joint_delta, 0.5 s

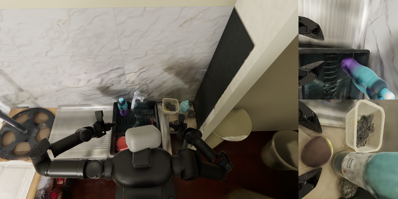R joints 6 -54 17 -122 -81 32 -51, 436 -296 10, 65 -8 -75, -11 -99 0, 92. L joints 75 92 52 -136 118 11 42, 406 252 112, 57 -18 -80, 0 -98 22, 57. Camera -158 -23 1375, 52 -2 -85, -4 -100 1

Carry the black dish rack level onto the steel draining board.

R572452445414453475463499 L500500500500500500500499
